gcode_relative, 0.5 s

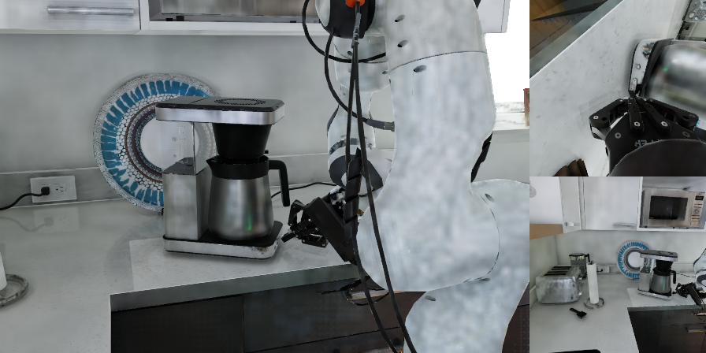R 511 -311 26, 79 14 -60, 53 33 78, 0. Camera -197 557 464, 65 -72 -25, -74 -67 0

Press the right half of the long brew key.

G91 G1 X-0.3 Y0.0 Z0.0
